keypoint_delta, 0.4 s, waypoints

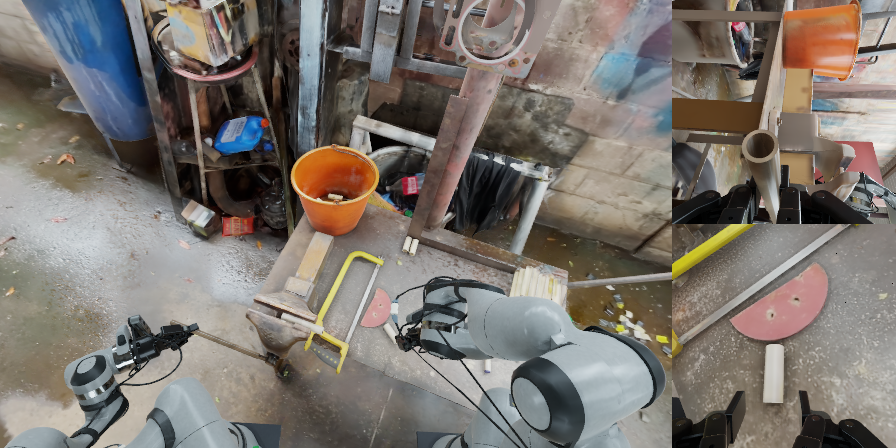R 235 1198 412, -41 85 34, 83 20 51, 48. L -418 1222 437, 90 5 43, 3 -100 6, 18. Camera 1262, 2 82 57, 100 -2 0

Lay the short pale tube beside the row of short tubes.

R468528499530515520526493516 L501503494502519495502483497
